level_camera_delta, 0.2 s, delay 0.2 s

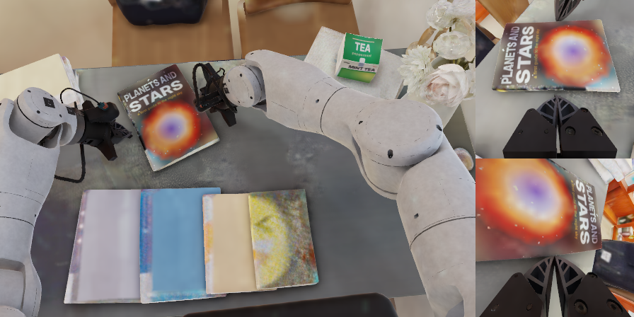R -79 858 461, -50 83 26, -41 -49 77, 0. L -262 855 367, 42 87 27, 49 3 -87, 0. Camera 881, 0 94 34, 100 0 0

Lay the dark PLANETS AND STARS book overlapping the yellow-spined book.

R483506492501501500500 L516507509500500500500
